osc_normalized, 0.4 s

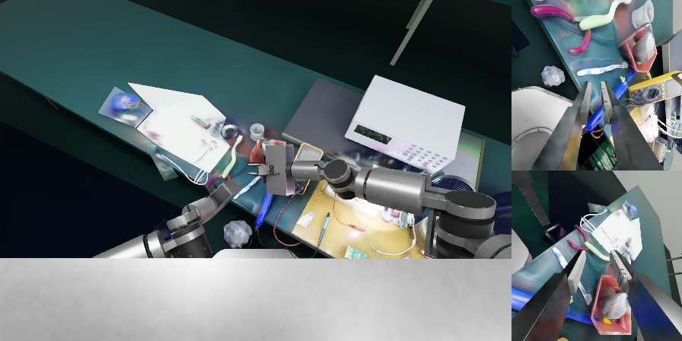R 464 11 163, 34 74 -58, 84 4 54, 27. L 393 83 108, 53 -28 -80, 46 -70 55, 11. Base. Camera 83 2 869, 47 0 -88, 0 -100 0

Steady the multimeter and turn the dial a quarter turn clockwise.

[0.000, 0.000, 0.000, 0.000, 0.000, 0.000, 0.30, 0.000, 0.000, 0.000, 0.000, 0.000, 0.000, 0.71, 0.001, -0.126, -0.002]
